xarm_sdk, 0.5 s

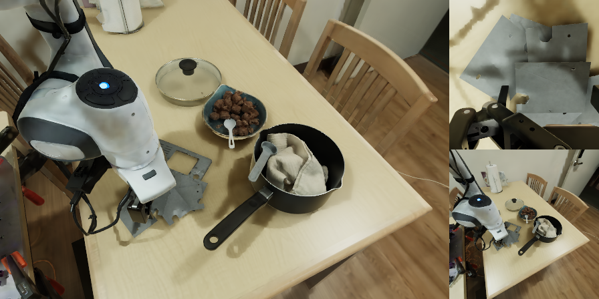R 369 -61 15, 4 7 -100, 55 83 8, 87. Camera 372 -392 586, 27 55 -79, 92 -40 4
arm.set_servo_cartesian([369.2, -60.7, 14.6, 175.5, -0.5, 146.6])
arm.set_gripper_position(845)

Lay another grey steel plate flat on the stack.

arm.set_servo_cartesian([371.2, -59.3, 11.0, 175.0, -0.6, 147.2])
arm.set_gripper_position(847)
